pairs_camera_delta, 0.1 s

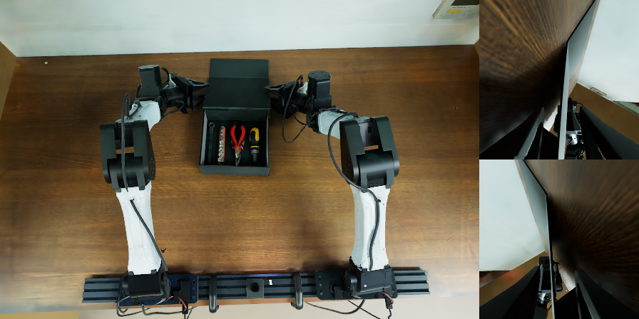R 93 -208 1011, -75 -34 57, 9 79 60, 37. L -111 -220 1015, 80 -29 53, 12 -78 -61, 40. Camera 914, -1 -35 -94

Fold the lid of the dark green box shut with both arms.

R: position x=+0 y=-2 z=-1 rotation rx=+0.2 ry=-0.1 rz=+0.0 grip=+1 | L: position x=+0 y=+0 z=+0 rotation rx=-0.1 ry=+0.0 rz=+0.0 grip=+1
